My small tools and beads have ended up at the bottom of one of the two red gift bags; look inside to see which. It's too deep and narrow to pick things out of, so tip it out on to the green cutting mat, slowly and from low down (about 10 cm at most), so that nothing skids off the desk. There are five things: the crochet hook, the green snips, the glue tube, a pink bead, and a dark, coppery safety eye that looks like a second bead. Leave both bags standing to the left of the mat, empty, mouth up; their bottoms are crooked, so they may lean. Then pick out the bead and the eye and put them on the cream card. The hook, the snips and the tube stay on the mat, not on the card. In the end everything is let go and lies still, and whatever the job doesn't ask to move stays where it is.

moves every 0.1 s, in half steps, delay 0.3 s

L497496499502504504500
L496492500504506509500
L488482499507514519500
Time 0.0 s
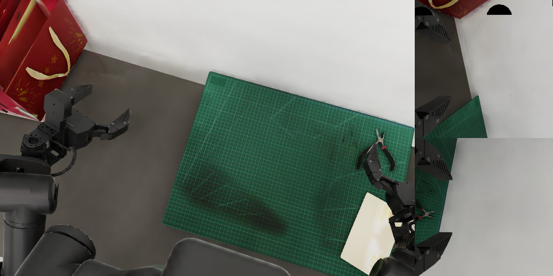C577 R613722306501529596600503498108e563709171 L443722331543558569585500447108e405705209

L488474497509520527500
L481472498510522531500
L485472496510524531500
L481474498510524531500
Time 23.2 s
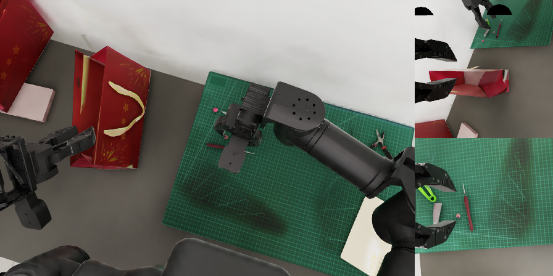C577 R519742310500600501407499537066e588669257 L433696301535576555407534513040e370649204

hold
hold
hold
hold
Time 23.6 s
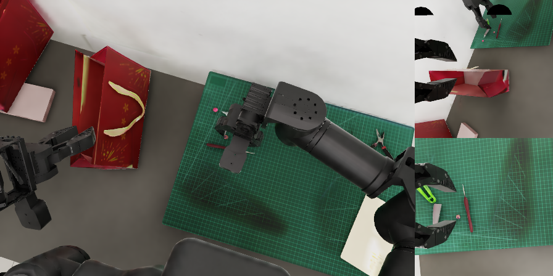C577 R519742309499600500407499537066e588668257 L433696301535576555407534512040e371649204

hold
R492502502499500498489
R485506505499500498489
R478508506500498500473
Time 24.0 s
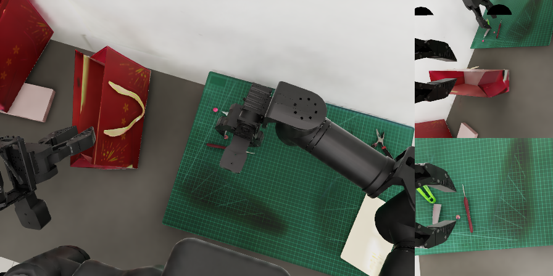C577 R519743309499600500407499537066e588668257 L433696301535576555407534512040e371649204

R480508505500498500478e485486514
R482506504500500500484e487482515
R486504507502500499494
R490502503
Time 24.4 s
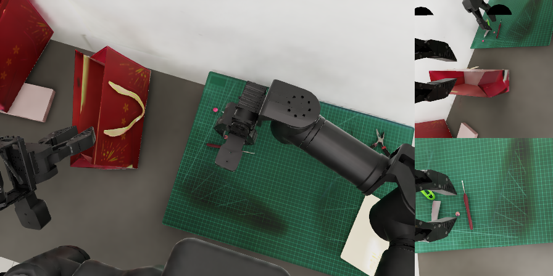C577 R517744310499600499407499537047e586668259 L433696301535576555407534512040e371649204

R488504503500498500489
R487504504500500500489
R484504503500500500491
R489504501e491488509
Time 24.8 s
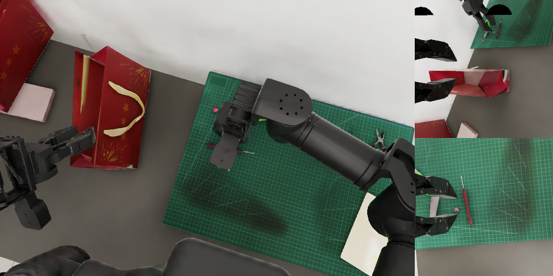C577 R514745311499600500407499537036e584666260 L433696301535576555407534512040e371649204

R496504500e496488506
hold
hold
hold
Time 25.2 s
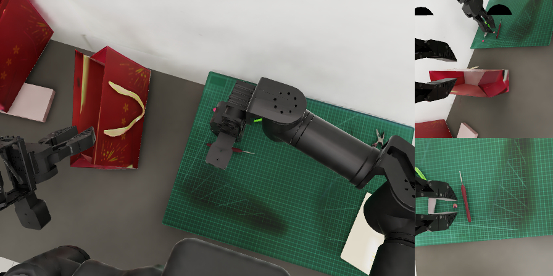C577 R512745312499600500407499537026e582665261 L433696301535576555407534512040e371649204

hold
R497504499
R499512498
R500512500
R501514497
R500514500
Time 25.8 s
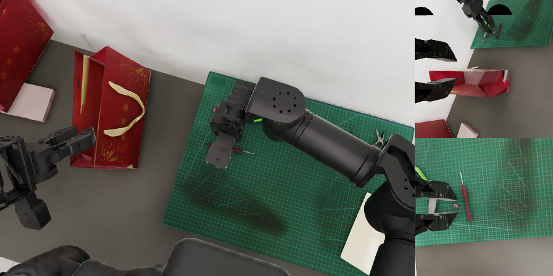C577 R512746312499600500407499537026e582664262 L433696301535576555407534512040e371649204

R499514498
R499512498
R499514498
R502512499
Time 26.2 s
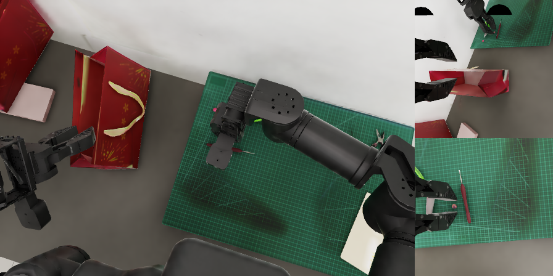C577 R512748312499600500407499537026e581665262 L433696301535576555407534512040e371649204

R501510497
R499512498
R499514498
R500500500
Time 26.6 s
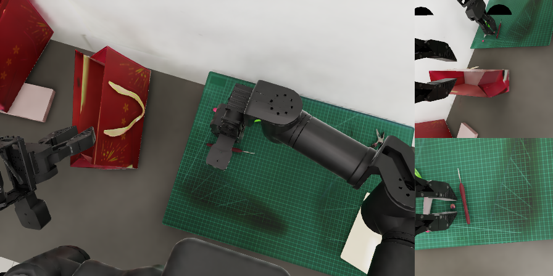C577 R512750312499600500407499537026e581666262 L433696301535576555407534512040e371649204

R500500500
hold
hold
hold
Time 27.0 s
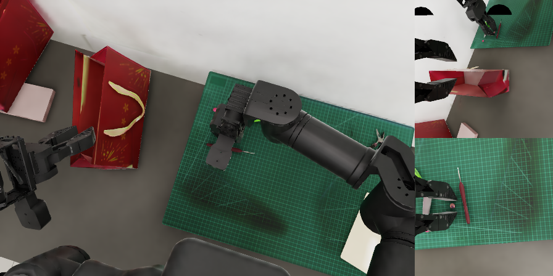C577 R512751312499600500407499537026e580666262 L433696301535576555407534512040e371649204

R500500500
R500500500500500500480
R500500500500500500480
R499500498500500500485
hold
R499500498500500500495
R502500499500500500495
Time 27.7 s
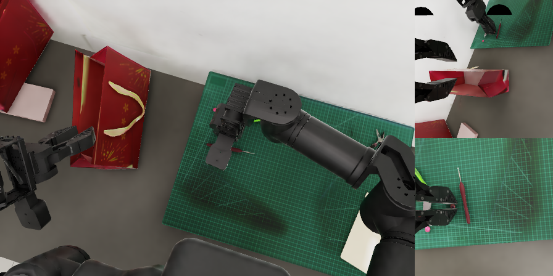C577 R512751312499600500407499537011e580666262 L433696301535576555407534512040e371649204

R502468499
R502436499
R497448508
R497478508
R501496502
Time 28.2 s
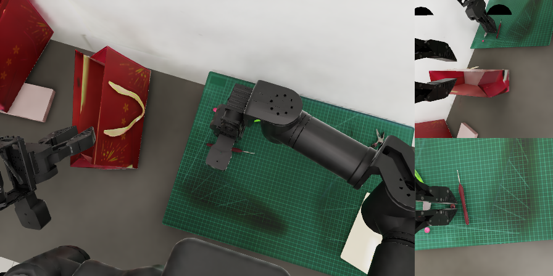C577 R512748311500600499407500537011e581666262 L433696301535576555407534512040e371649204

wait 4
R514498491
R529498482
R548500470
R558502463500502500490
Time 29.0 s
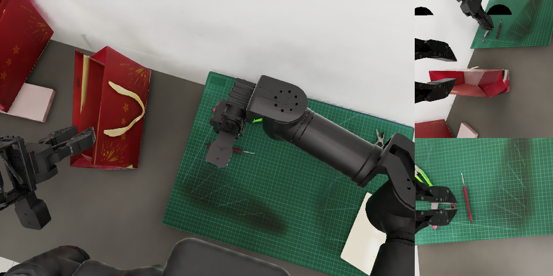C577 R512743311499600500407499537011e583663261 L433696301535576555407534512040e371649204

R561502460
R561502460500504500490
R561502460
R561502460
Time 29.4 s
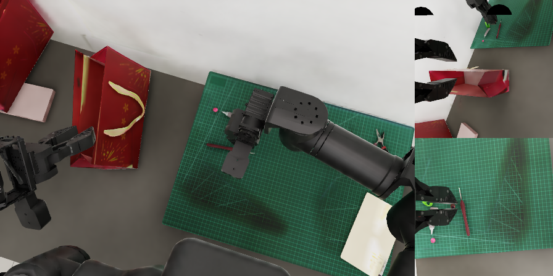C577 R522743305499600500407499538011e593663256 L433696301535576555407534512040e371649204

R537500475
R537500475500502500490
R548500466e543484459
R562502459e548482448
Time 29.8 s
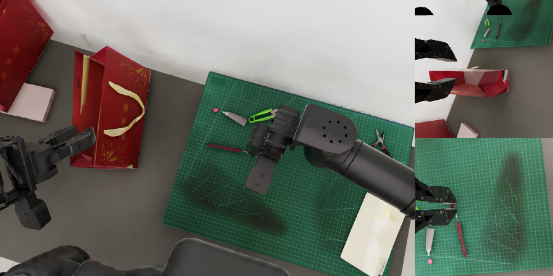C577 R534743298499600500408499540011e604662247 L433696301535576555407534512040e371649204

R541502474
R539502475500502500490
R550502465
R563504456500504500490
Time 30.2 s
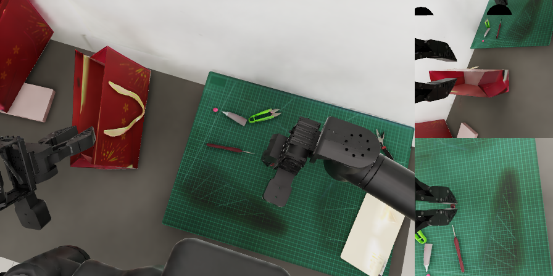C577 R543743292499600500408499540011e612660239 L433696301535576555407534512040e371649204

R538504473
R537504471
R549502463
R564502458499504498490
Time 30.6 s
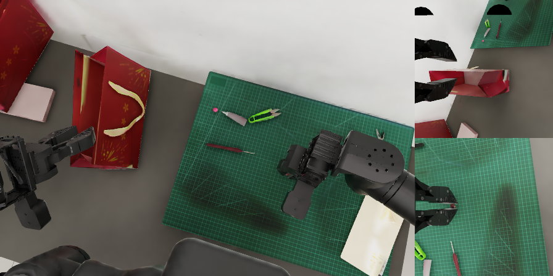C577 R554743285499600500409499542011e619657229 L433696301535576555407534512040e371649204

R539502475
R536504474
R549502463
R563504456498502501490
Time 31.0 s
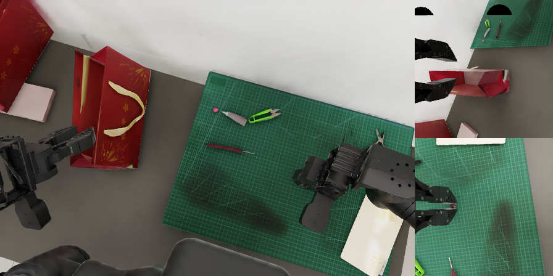C577 R562743279499600500410499543011e623655221 L433696301535576555407534512040e371649204

R538502473
R539502475
R550502465500502500490
R564502458
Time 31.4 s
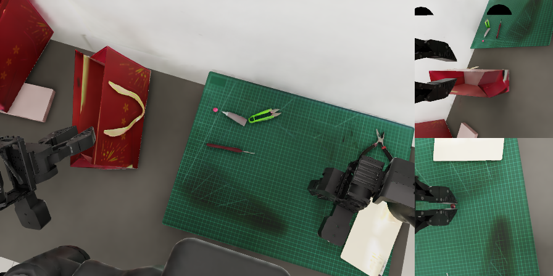C577 R572743273499600500410499544011e626652211 L433696301535576555407534512040e371649204

R538502473
R539504475499502498490
R552504464500502500490
R566502457
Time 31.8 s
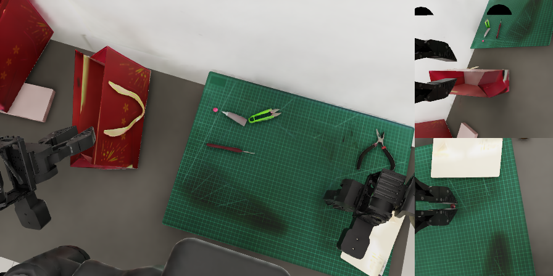C577 R581743267499600500410499545011e628649202 L433696301535576555407534512040e371649204

R541502474
R539504475499504498490
R550508465
R559510461
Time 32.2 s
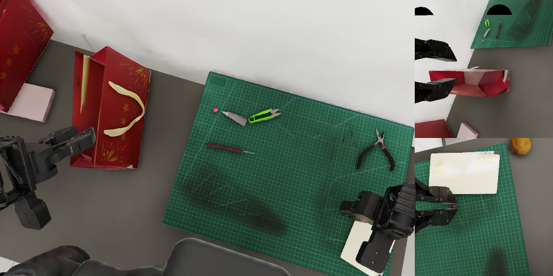C577 R591743260499600500411499545011e628646194 L433696301535576555407534512040e371649204

R549510468498504501490
R541510474
R535510476
R528508480
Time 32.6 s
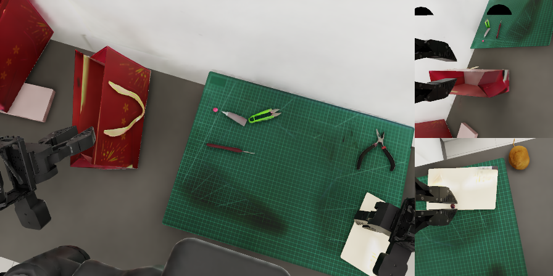C577 R600744254499600500411499546011e628644187 L433696301535576555407534512040e371649204

R521506483
R514506487
R513506489
R513506489
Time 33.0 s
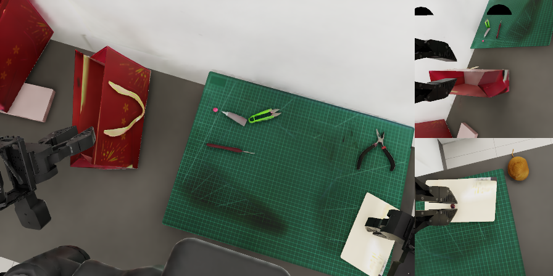C577 R606745250499600500412499547011e627642184 L433696301535576555407534512040e371649204

R513504489500502500490
R512504488
R512506488
R509504491
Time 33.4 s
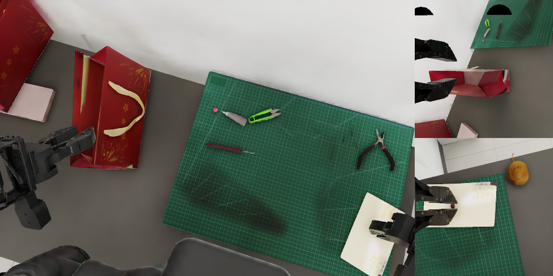C577 R608746249499600500412499547011e627642183 L433696301535576555407534512040e371649204

R505504496
hold
hold
hold
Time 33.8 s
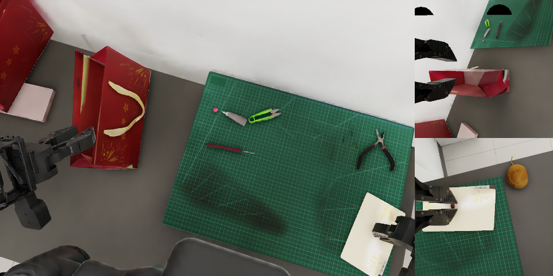C577 R610746247499600500412499548011e627641181 L433696301535576555407534512040e371649204

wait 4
R498506501
R496510500
R496508500
R496510500
R495512503
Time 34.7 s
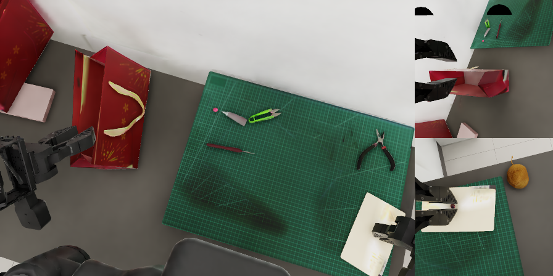C577 R610747247499600500412499548011e627642182 L433696301535576555407534512040e371649204

R496510500
R497508499
R500508500
R500500500
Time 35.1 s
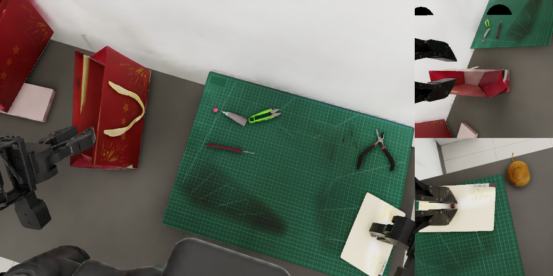C577 R609749247499600500412499548011e627642182 L433696301535576555407534512040e371649204

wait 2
R500496500
R500494500
R500496500
R500496500
R501496502
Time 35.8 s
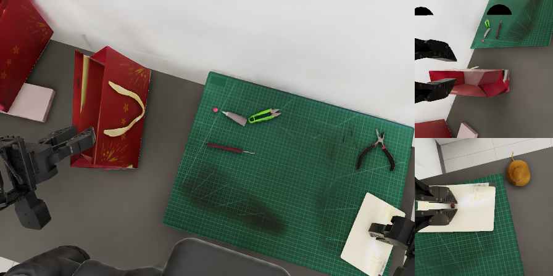C577 R609750247499600500412499548011e627642183 L433696301535576555407534512040e371649204

R501496502500500500514
R501496502500500500513
R501498502502500499511
R501498502500500500505
hold
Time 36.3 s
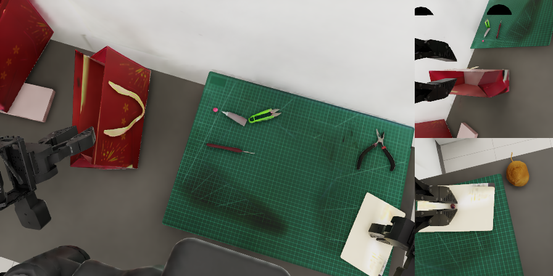C577 R609749247498600500412499548015e627642182 L433696301535576555407534512040e371649204

hold
hold
hold
hold
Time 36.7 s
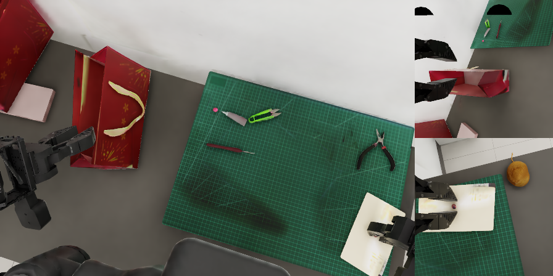C577 R609749247499600500412499548023e627642182 L433696301535576555407534512040e371649204

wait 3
R495478503
R488456508
R469460528503506501500
R453476540501512502500
R445484542499512503500
R444490545499512503500
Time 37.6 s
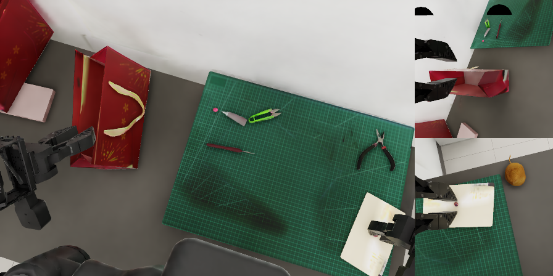C577 R607744249498600500413499549023e627642183 L433696301535576555407534512040e371649204

R442496546499514503500
R439500545497514504500
R458502527499508503500
R458502527499510503500
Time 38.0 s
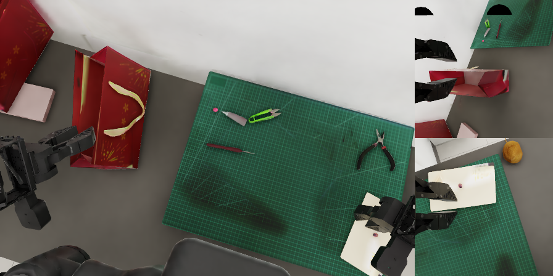C577 R597741258497600499418498558023e628643188 L433696301535576555407534512040e371649204

R450500535497514504500
R438500541497514504500
R458502529499510503500
R456500528499510503500
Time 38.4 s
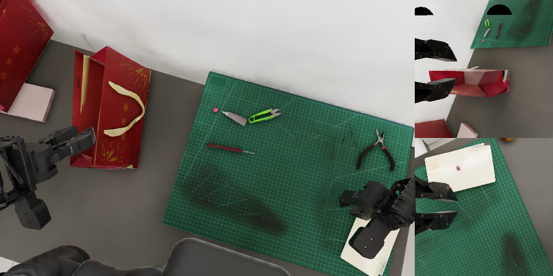C577 R588740265495600499424497565023e628646195 L433696301535576555407534512040e371649204

R449500538497514504500
R439500543497514504500e489534550
R460502528499510503500e491530531
R456502528500510504500
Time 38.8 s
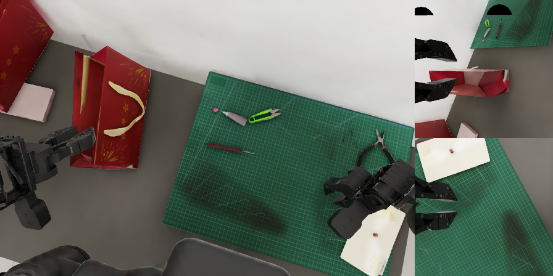C577 R576740274492600498432497573023e627650204 L433696301535576555407534512040e371649204

R448502536497514504500
R439500543497514504500
R461500530499510503500
R459500531499510503500
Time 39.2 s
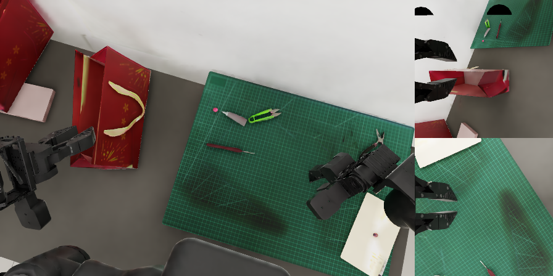C577 R569740280491600498438496578023e625654212 L433696301535576555407534512040e371649204

R452500539498516501500
R439500543497516504500
R458500529499510503500
R461500530499510503500
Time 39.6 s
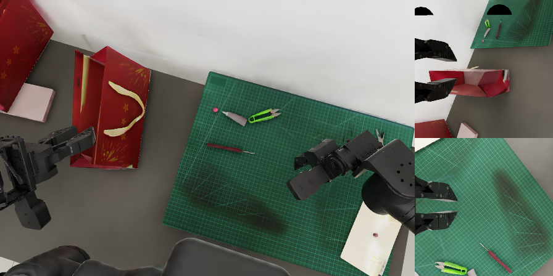C577 R559740287489599497446496584023e622658221 L433696301535576555407534512040e371649204

R452500539499514503500
R440500547497516504500e456534552
R459500531499510503500e467526534
R457502530499510503500
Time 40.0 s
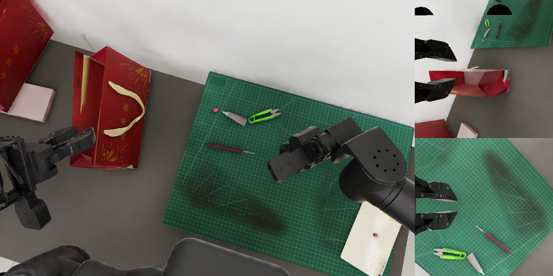C577 R550740295487599498454496589023e616662231 L433696301535576555407534512040e371649204

R452502539499514503500
R439500545497516504500
R460500533499512503500
R460498533499510503500
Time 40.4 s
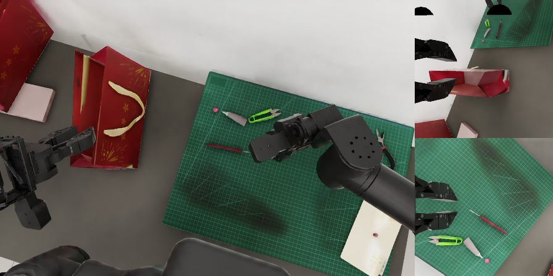C577 R540740302485599498463497593023e609667239 L433696301535576555407534512040e371649204

R453500540499514503500
R440498547499516503500
R459498531498512501500
R460500533499512503500
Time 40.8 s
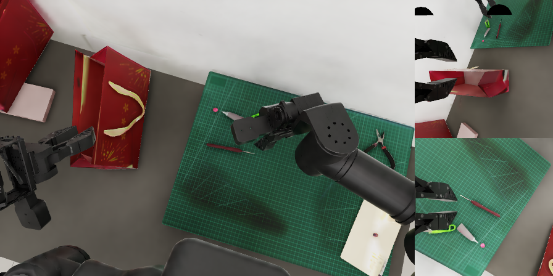C577 R531740310483598498472497596023e601669247 L433696301535576555407534512040e371649204

R453502540499514503500
R439500545497516504500
R461500530499510503500
R467504529501508502500
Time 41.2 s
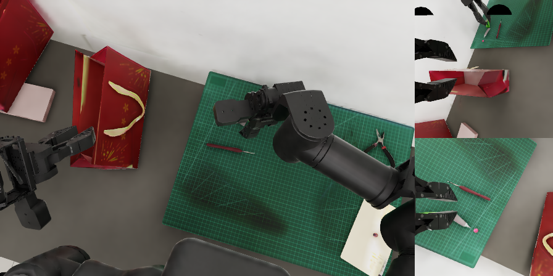C577 R521740317481598499481498598023e591670254 L433696301535576555407534512040e371649204

R467508529498510501500
R464508526498510501500
R472506525498508501500
R482504518498506501500
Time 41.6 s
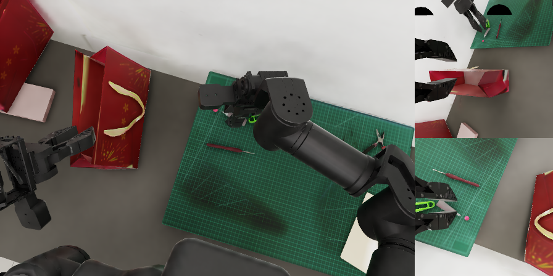C577 R513740324480598499489498599023e581671259 L433696301535576555407534512040e371649204

R485504514
R486504513501504502500
R487504511
R489504510500504500500
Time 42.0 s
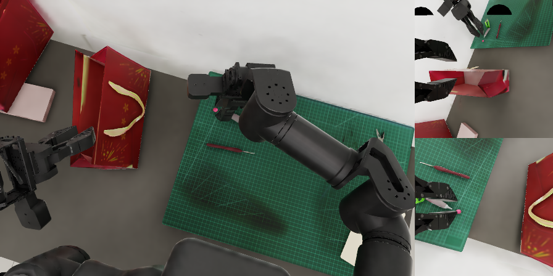C577 R507741328479598499494500600023e573671262 L433696301535576555407534512040e371649204

R488506508
R489504510500504500500
R491504509
R495502504
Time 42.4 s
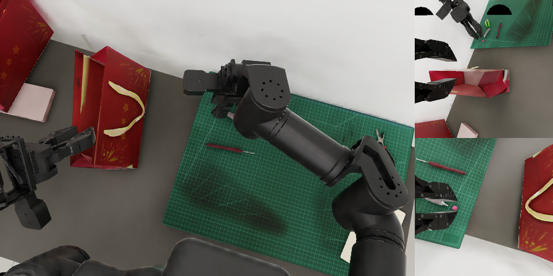C577 R504742330478598500496499600023e570671263 L433696301535576555407534512040e371649204

hold
hold
hold
R503508501
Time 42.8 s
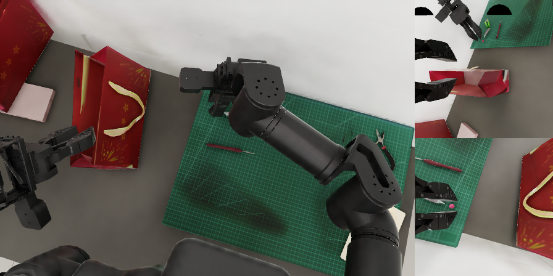C577 R503742331478598500497499600023e568671263 L433696301535576555407534512040e371649204

R503512501
R502514499
R502514499
R502516499
R502514499
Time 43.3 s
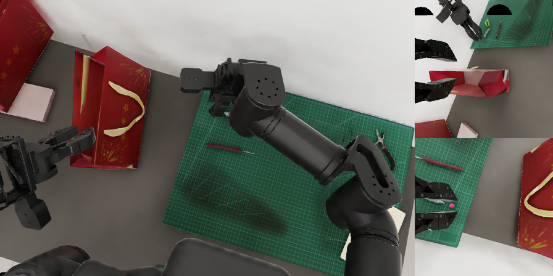C577 R503743331478598500497499600023e568672263 L433696301535576555407534512040e371649204

R501514497499502498500
R501516497
R501516497e501494502
R504516498e502494504
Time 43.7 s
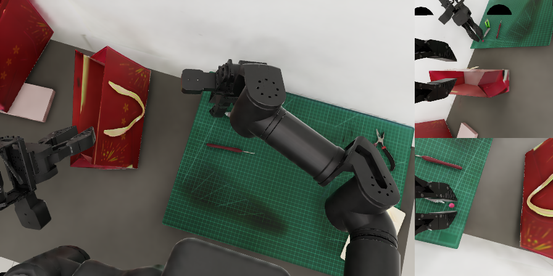C577 R503745332478598500498499600023e567673263 L433696301535576555407534512040e371649204

R507514501
R507512501
R504512498
R501514497
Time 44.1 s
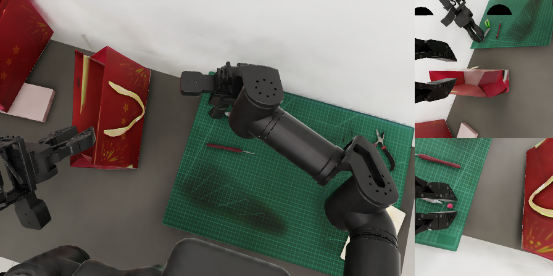C577 R503748331478598500498499600023e567672263 L433696301535576555407534512040e371649204

R501516497
R501516497
R501510497
R500500500
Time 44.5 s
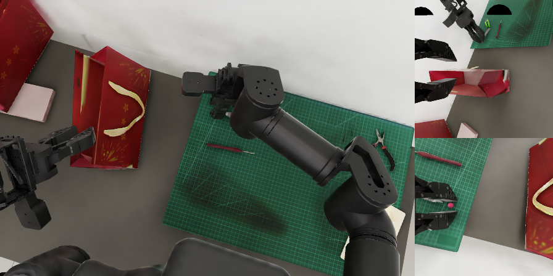C577 R504750332478598500499499600023e567673263 L433696301535576555407534512040e371649204

hold
hold
hold
hold
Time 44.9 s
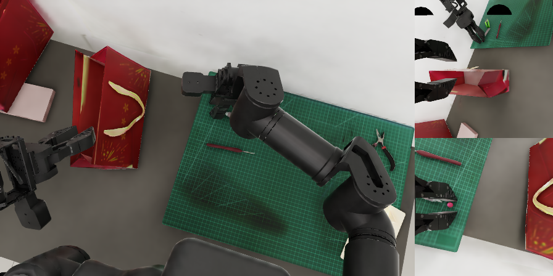C577 R503750332478598500498499600024e567673263 L433696301535576555407534512040e371649204

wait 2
R501500497
R501500493
R500504496
R501508497
R502510499
R500500500
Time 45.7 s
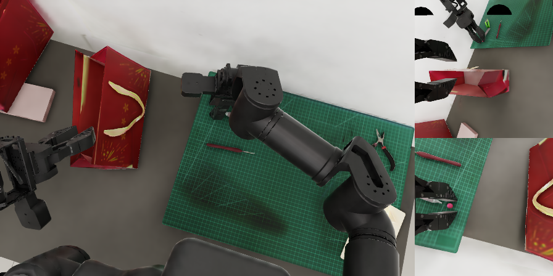C577 R503750331479598500498499600024e567673263 L433696301535576555407534512040e371649204

hold
hold
hold
hold
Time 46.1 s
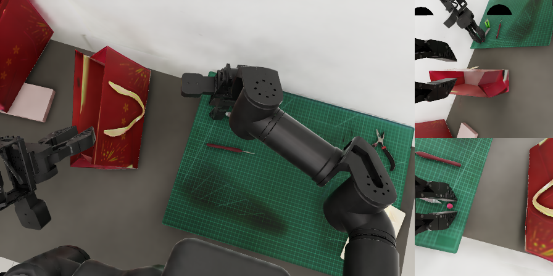C577 R503750331479598500498499600024e567673263 L433696301535576555407534512040e371649204

hold
R500500500500500500482
R500500500500500500482
R500500500500500500487
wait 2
